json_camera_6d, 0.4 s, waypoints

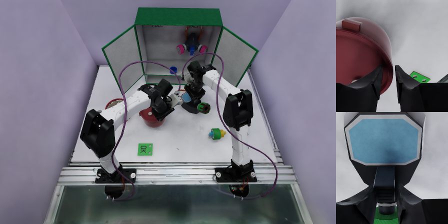R 164 -72 937, -11 35 93, 82 -49 28, 26. L -38 30 834, 27 34 90, 51 74 -44, 21. Camera 850, 0 -49 -87
{"right": {"position": [0.164, -0.072, 0.937], "rotation": [-0.555, -0.798, 0.235, 0.824, -0.491, 0.282], "gripper": 0.026}, "left": {"position": [-0.038, 0.030, 0.834], "rotation": [0.816, -0.577, -0.028, 0.509, 0.742, -0.437], "gripper": 0.021}}

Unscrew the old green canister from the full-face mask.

{"right": {"position": [0.164, -0.092, 0.894], "rotation": [-0.525, -0.825, 0.209, 0.838, -0.459, 0.294], "gripper": 0.000}, "left": {"position": [-0.041, 0.012, 0.796], "rotation": [0.802, -0.595, -0.039, 0.524, 0.734, -0.432], "gripper": 0.022}}
